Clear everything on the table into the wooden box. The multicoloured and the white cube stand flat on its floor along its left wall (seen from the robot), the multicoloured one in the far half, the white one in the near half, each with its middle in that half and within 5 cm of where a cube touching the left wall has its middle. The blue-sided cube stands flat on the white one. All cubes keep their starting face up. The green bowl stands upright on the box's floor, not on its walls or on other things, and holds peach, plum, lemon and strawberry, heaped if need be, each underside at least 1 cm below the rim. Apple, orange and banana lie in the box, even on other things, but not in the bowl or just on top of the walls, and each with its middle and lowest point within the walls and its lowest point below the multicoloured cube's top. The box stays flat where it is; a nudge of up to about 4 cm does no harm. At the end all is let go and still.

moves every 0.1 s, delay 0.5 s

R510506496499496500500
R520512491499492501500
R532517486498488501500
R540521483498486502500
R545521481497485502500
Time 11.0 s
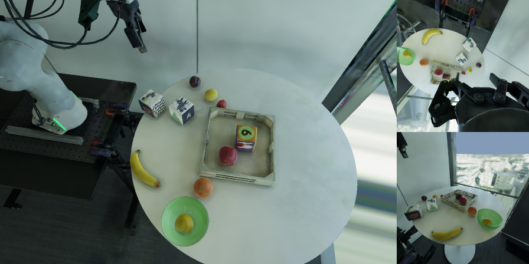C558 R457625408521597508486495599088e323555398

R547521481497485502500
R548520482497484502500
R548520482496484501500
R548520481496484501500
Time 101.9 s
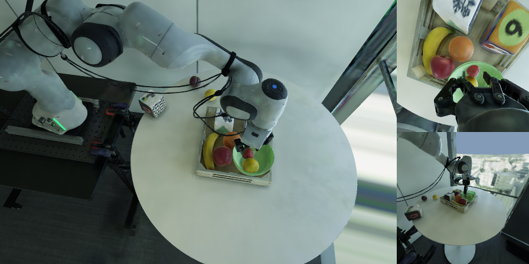C558 R548704353500600500596500527057e438601389

R458491542500494504512
R459498541499494503500
R461500540499494502500
R462499539499494502500
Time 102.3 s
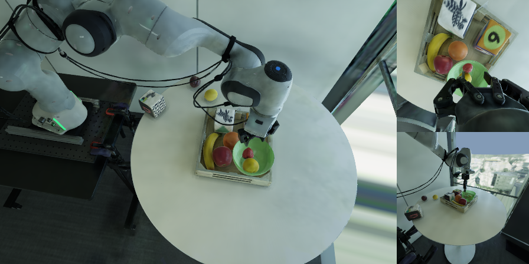C558 R550691358503600500596497529065e436594392

R463498539499494501500
R464496539499494501500
R465496540499494500500
R465496540499495500500
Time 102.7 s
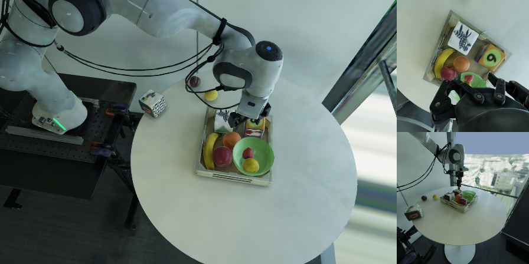C558 R542688371500600501594499534082e431583398

R466496541500495500500
R466496541500495500500
R467495541499495500500
R468495540499495500500
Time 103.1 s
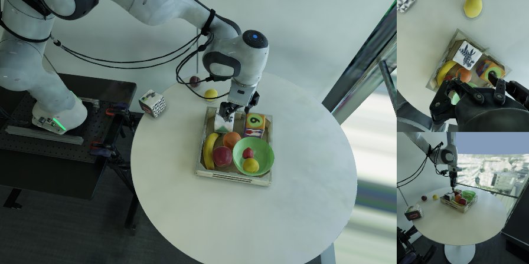C558 R535689383499600500591501540082e426576403

R469495540499495500500
R469495540499495499500
R470496539499495499500
R470496539499495499500
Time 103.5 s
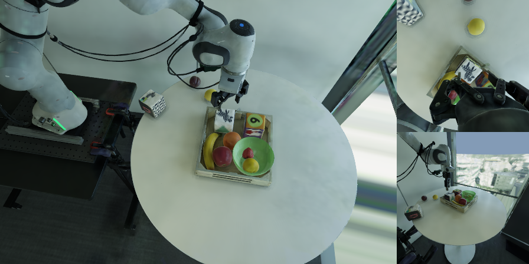C558 R527689396499600501589501546082e420571407

R470495539499495499500
R471495539499495499500
R471495539499495499500
R472495539499496499500
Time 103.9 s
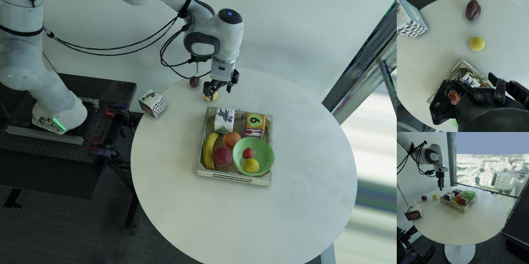C558 R520690409499600500586501551082e415566410

R472495538499496499500
R473495538499495499500
R474495537499495499500
R481494525499497499500
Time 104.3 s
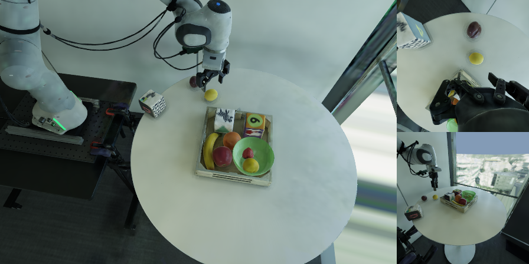C558 R513690422499600500583501556082e411563413

R483494522499497499500
R485494518
R486494517499498499500
R487495516
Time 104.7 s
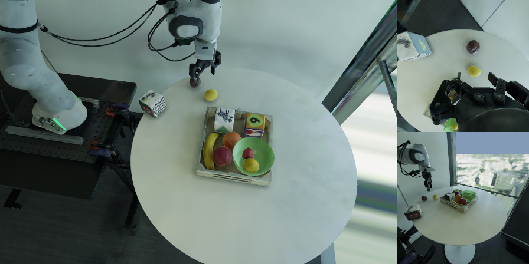C558 R505691435498600500580501560082e407561416

R489495514499498498500
R491495511
R492495509
R493494508499499499500
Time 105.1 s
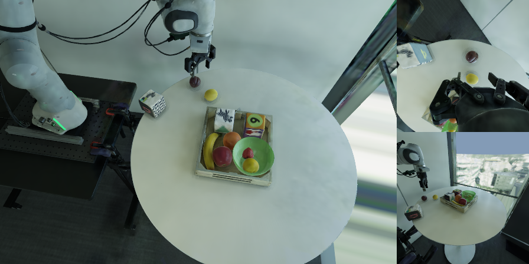C558 R501691443498600500578501562082e405560418

R493494508
R493494508499499499500
R494494506
R495494504
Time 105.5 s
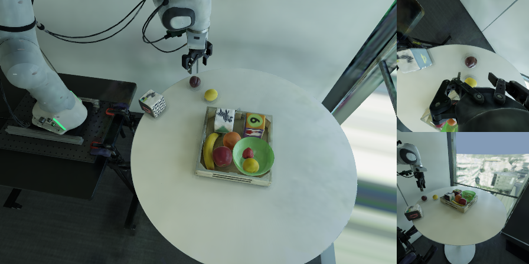C558 R498691447498600500577501564082e403560419

R496494501
R497494500
R497494500
R498494500
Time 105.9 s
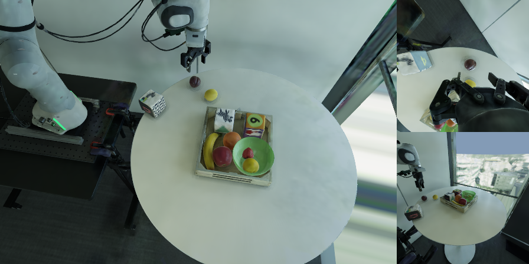C558 R497691450498600500576501565082e403559419

R498495500
R498496499
R499498499
hold
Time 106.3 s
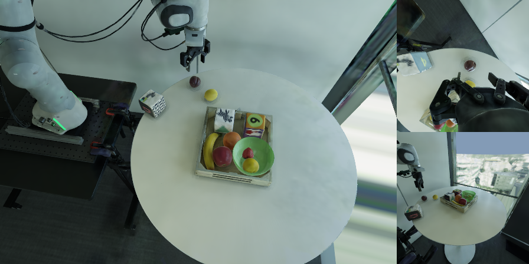C558 R496691451498600500576501565082e403559419

R501501498
R501501499
hold
hold
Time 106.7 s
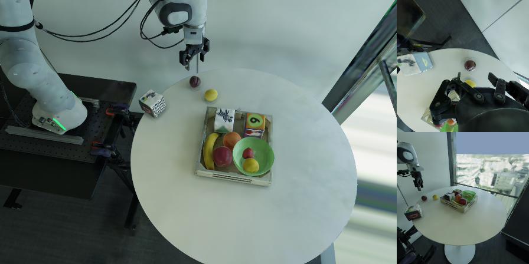C558 R495689451499600499576501565082e402559419

hold
hold
hold
hold
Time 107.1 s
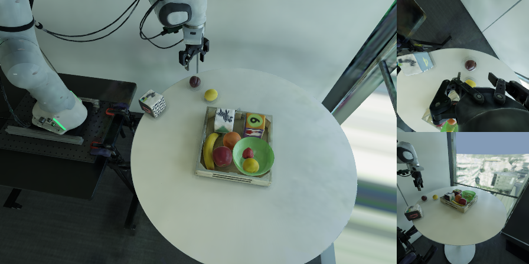C558 R495689451499600499576501565082e401558418

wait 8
R502511500
R503522499
R503533499
R503541499
R503545500
R503543501
R502532502
R503527503
R503522504
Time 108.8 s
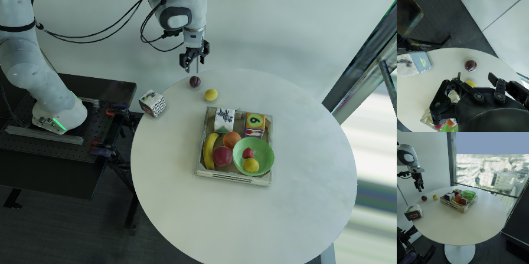C558 R496694450500600499576501565082e404560419

R504520505
R504518505
R504515505
R504513504
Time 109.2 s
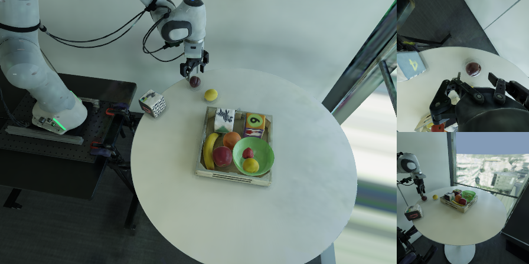C558 R495705449500600497576502565082e409565422

R504512504
R503512503
R502513503
R502512503
